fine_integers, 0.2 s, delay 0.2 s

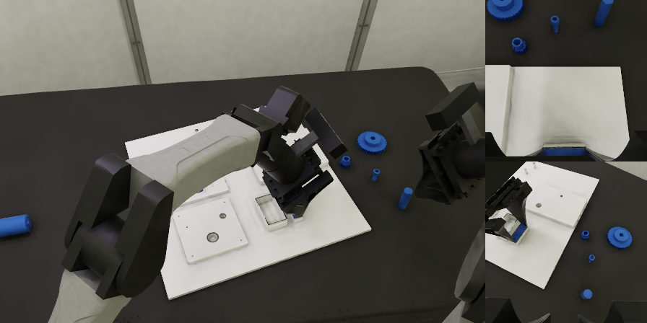R 283 -374 125, 57 41 -71, 57 -82 -1, 31. L 359 -172 33, 9 -55 -83, -98 -19 2, 46. Camera -121 -5 711, 66 -10 -75, -16 -99 -1
28339,-37362,12500,-25847,-8062,-10568,3145,35896,-17196,3262,20787,-17017,6178,4588

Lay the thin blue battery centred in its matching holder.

28347,-37350,12504,-25857,-8083,-10582,3106,35999,-17167,3337,20765,-17015,6191,6168
